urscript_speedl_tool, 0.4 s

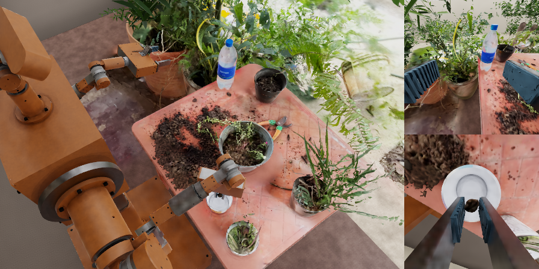R 70 1091 411, 1 100 1, 96 -1 -26, 18. L -170 907 955, 76 34 56, 59 1 -81, 88. Camera 1189, 0 85 53, 100 0 0

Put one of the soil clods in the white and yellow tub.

speedl(in_tool([0.003, -0.042, 0.152, -0.01, -0.03, 0.01]), a=5) # right
rq_move(223) # right
speedl(in_tool([0.000, 0.000, 0.000, 0.00, 0.00, 0.00]), a=5) # left
rq_move(0) # left
